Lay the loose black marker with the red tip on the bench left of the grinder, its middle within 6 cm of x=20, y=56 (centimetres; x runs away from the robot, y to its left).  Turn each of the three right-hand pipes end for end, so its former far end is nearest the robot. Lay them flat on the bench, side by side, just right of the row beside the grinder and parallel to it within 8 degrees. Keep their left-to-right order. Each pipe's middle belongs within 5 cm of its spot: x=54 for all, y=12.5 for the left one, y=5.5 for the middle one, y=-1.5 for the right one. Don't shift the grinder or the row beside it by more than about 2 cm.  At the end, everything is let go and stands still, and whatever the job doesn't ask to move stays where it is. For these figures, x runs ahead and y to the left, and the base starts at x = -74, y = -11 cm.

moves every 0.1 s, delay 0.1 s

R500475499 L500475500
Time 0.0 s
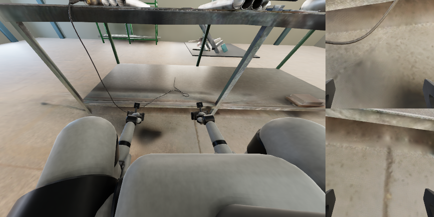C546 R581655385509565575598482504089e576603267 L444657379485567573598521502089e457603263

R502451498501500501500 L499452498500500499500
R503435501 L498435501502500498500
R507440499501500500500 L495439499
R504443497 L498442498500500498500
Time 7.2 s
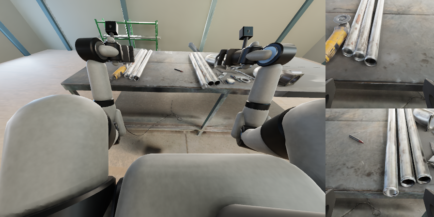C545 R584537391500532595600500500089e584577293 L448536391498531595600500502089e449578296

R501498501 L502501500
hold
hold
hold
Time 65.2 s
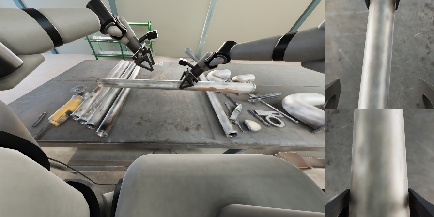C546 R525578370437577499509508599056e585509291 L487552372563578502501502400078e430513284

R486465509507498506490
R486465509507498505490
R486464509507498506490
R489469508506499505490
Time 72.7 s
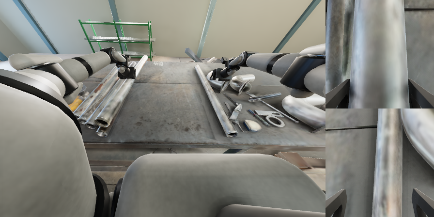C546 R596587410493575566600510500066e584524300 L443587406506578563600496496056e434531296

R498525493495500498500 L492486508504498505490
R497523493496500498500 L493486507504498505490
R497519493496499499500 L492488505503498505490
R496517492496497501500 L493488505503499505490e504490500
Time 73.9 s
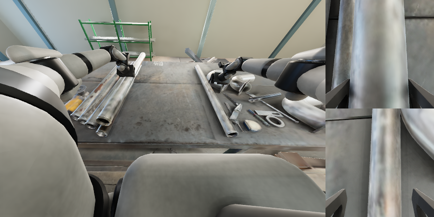C546 R596593409496577564600507499066e584526300 L441583407501576565600500498056e436528296

hold
hold
hold
hold
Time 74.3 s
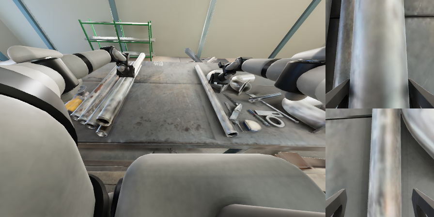C546 R596593409495577563600507499066e583527301 L441584407501576565600501498056e436529296

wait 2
R501514499500501498500 L503514500
R502528499499502496500 L505528499
R502538498498502495500 L506540498
R499536500499502496500 L507547495497501500490
R500524502501501497500 L507545495
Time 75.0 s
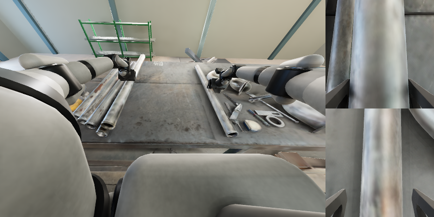C546 R597605407499579561600503497066e582531302 L441593408500575566600501499056e436533297

R501518501 L507539498e508511506
R501509502 L505531500e510507506
R501505503 L504524500
R501501503 L505517501
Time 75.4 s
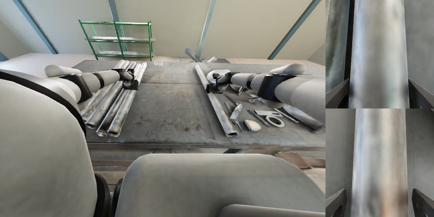C546 R597613407502580561600500497066e581536304 L443608407500576565600502498056e439538299

R500499503 L503516501
R499497503501501500460 L501515499
R499496503501501500460 L502513498
R500496502501501500460 L501508498499500499514
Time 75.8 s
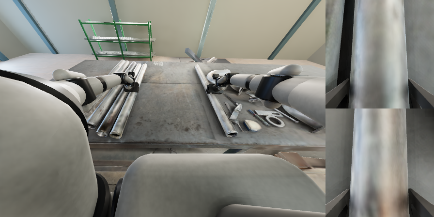C546 R597614407502579561600500497057e580536304 L443613407500575566600501498056e440540300

R500494502502500500460 L502507498499500499510e505498502
R501488502504500500460 L502501497499500499509e504493501
R499482503506500501490 L502515484492501499500
R501481504506501500490 L501521475489501499500
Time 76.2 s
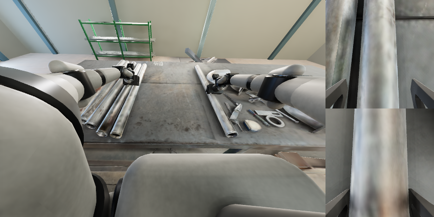C546 R596614406502579561600500497057e582536303 L443599414500568573600502499064e441535300

R501479507506501500490 L500512474489501499500
R502479508505501500490 L497511477490500500500
R502468509505501504490 L498505475490503501500
R502456510506501508490 L504504469489507501500
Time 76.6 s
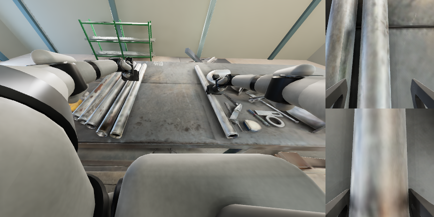C546 R596614405501579561600501497057e585535301 L445589412502568573600501497064e439529297

R504437511506501514490 L509505466489513501500
R505419514508502518490 L512505468490517500500e491480485
R505427518510502511490 L504523472489511501500e496490492
R505424520512502511490 L504523473489510501500
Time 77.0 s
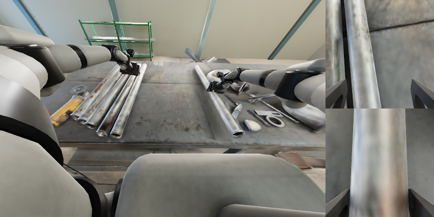C546 R595606402487581558598519496057e587531299 L450576407513569571598502480064e436520292

R501420518511501516490 L511518470489515500500
R500426518511501512490 L505523473490511501500
R494427518513496505490 L502520475490510502500
R483430513513490504490 L506521471488514502500
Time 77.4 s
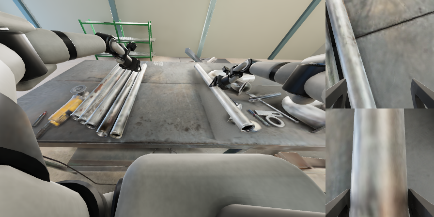C546 R595596401477579557595531495057e589527298 L456568404524569569593504464064e435514288

R469435506512483502490 L511516468488517501500
R460441504512480500490 L510508470490517501500
R459443504513479499490 L508510470490517502514
R463441505514480499490 L507513470489516502514
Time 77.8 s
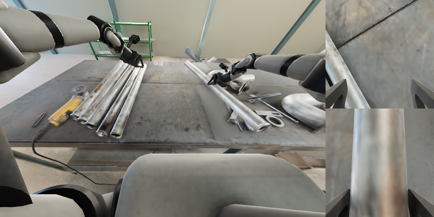C546 R585591396464578551593532517057e592521294 L464558397539570560581506441067e434509284

R467438505515481499490 L508513472489516502508
R470437506516481500490 L508513473489516502500
R468438505516481500490 L509520473490517502500
R464441503515480501490 L509527473490518501500
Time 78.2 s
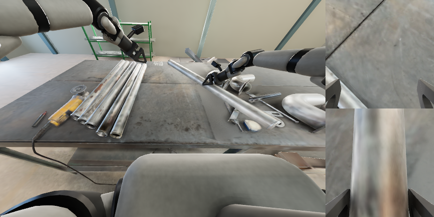C546 R572586390453577543586527544057e593517290 L471548390550572547562508422077e435504280

R461443502515479501490 L509533473489518502500
R459443502515479502490 L508534474489517502500
R459445501514479502490 L509534475489517502500
R460447501514479501490 L510531476489518502500
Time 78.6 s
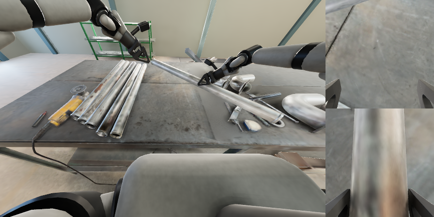C546 R560582385444576532570523567057e594513287 L479546383560574531537509407077e435502279

R461451500514479501490 L510530476490518502500
R458456499513479501490 L512529477490518501500
R455458497512478502490 L508528481490514501500
R454459497512478502490 L506529484490511501500
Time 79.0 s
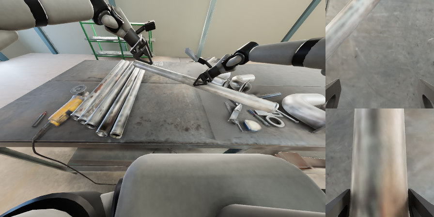C546 R550580379439576521550517585057e593511287 L486544375563577512508509401077e436502280

R452459496512477503490 L498531490490504501500
R455459496512478503490 L493532495490499501500
R467460501510485503490 L490532497491497501500
R471461502510488504490 L490532496491497500500
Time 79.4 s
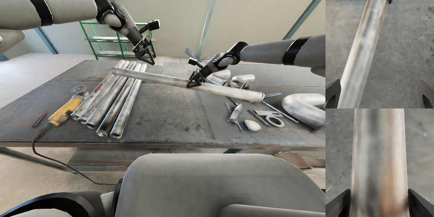C546 R536579374436576506524512596057e590511289 L489544373563577506498509400077e437503281

R476463504510490504490e499493498 L491531496490497500500
R477463504510490504490 L491532496490497500500
R476464503508491505490 L492524497492497500500
R478465503507493505490 L496513498496498500500
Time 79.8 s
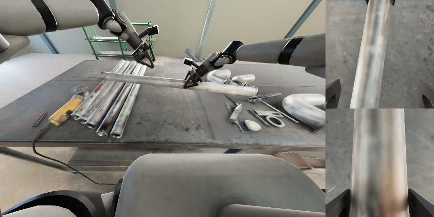C546 R532578372436577502513508599057e589511290 L488549373563577503500504400077e436504282

R479465505508494505490 L498505499
R479464505508493505490
R479464504508493506490
R479464504508493506490
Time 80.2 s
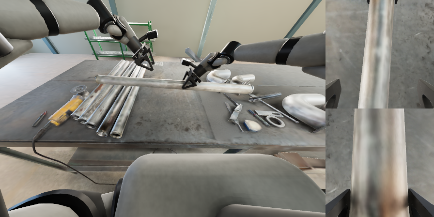C546 R529578370437578498506507600057e589511290 L487552372563578502500502400077e436505282

R478464505508494506490
R480465505507495505490
R483466506507496505490
R485465507506497505490
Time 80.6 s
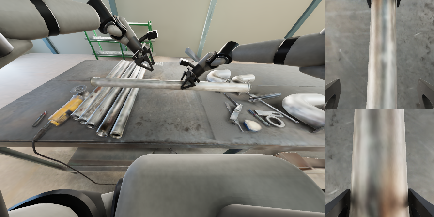C546 R527578369437578496501506600057e588512291 L487552372563578502501502400077e436505282

R486464507506498506490
R486465508506498506490
R487465508507498506490
R489470506506499505490
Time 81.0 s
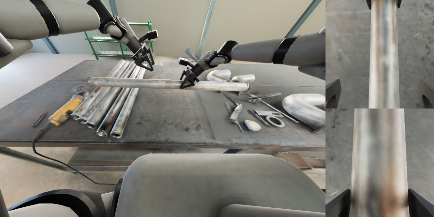C546 R525576370436577496499504600057e588511291 L487552372563578502501502400077e436505282

R494481503503500503490
R501493501
R503500500
R503501501
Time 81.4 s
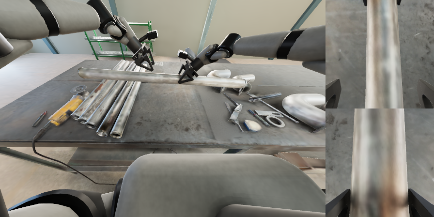C546 R522569371433574498498501600057e587510290 L487552372563578502501502400077e436505282

hold
hold
hold
hold
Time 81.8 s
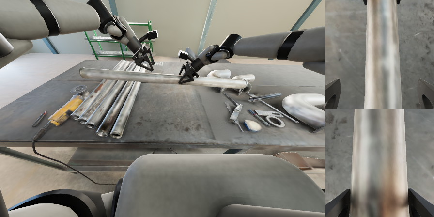C546 R523570371433574498498501600057e588510290 L487552372563578502501502400077e436505282

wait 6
L509511499500500502500
L517522498500499504500
L524529495499500504500
L526527495500501504500
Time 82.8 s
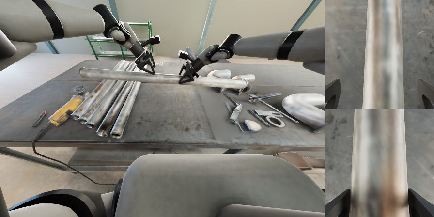C546 R523570371433574498498501600057e588510290 L490558372560580503503502400077e437506283

L516525497
L509523498
L503516499
L502512499
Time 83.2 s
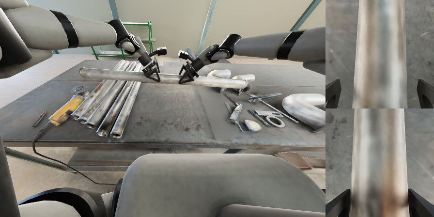C546 R523570371433574498498501600057e588510290 L495567371558581503504501400077e438508285

L503504500501501500460
R499498500 L503502500500501500460
R498497500 L502501499500501501460
R498497500 L502501499500501501460
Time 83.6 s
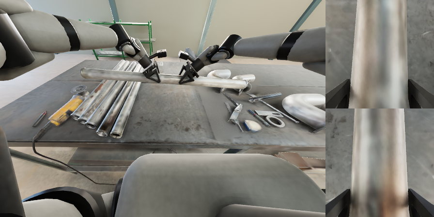C546 R523570371433574498499501600057e588510290 L495569371559581503504501400057e438508286

R498497500 L502501499500501500460
R498497500 L502501499500502500460
R498498500 L502500499
R498500500 L502498499
R499506500 L501492499500501499490
R499512500 L501485499500501497490
R500512500 L501485499500501497490
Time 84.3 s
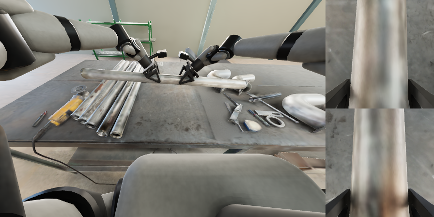C546 R523571371433574499499501600057e588510290 L495569372558581503504501400057e438508286

R501511499 L502485498500501496490
R502509500 L504484498500501496490
R502509499 L504484498500501496490
R502509499 L505484498500501496490
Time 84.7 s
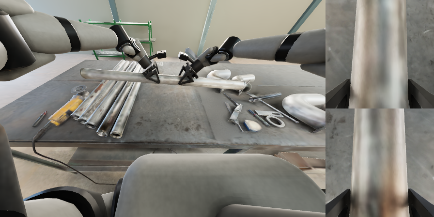C546 R523571371432574499499501600057e588511290 L495570372558581503504501400057e438509286

R502509499 L505484498500501496490
R503506499500500499520 L505484498500501496490
R506502500499500499520 L506485499500501497490
R511488500499501498519 L507486500
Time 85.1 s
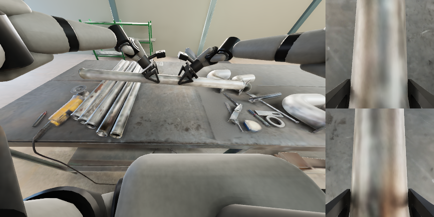C546 R521569371431572499497498600065e588510290 L494570371559581501504499400057e437509286

R521488496496502495500 L505485504503501499490
R525489496495502495500 L503485506504500499490
R530492494494505495500 L500487509503496499490
R533494492494507495500 L496490511502492499490
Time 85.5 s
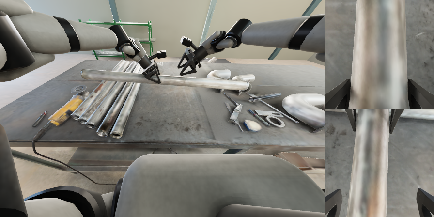C546 R522555372430571501496494600075e588506287 L496569370560580500502498400057e437509286

R530500491494506495500 L494495510501492500490
R533510487494510496500 L487500515500487500490
R537518481493514496500 L483501519499481499490
R546521481493518496500 L479501526499476499490
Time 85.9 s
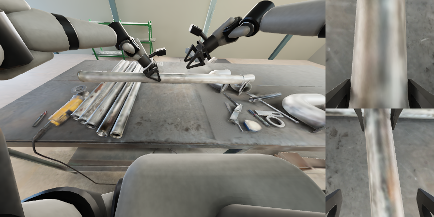C546 R529547369430571506504495600075e591501280 L495568372561579506514496401057e437508286

R549518482494518496500 L475502526499476500490
R541519483494515496500 L478502524499478499490
R533521485494512496500 L482502522499479498490
R523522490494508496500 L483500523500479498490
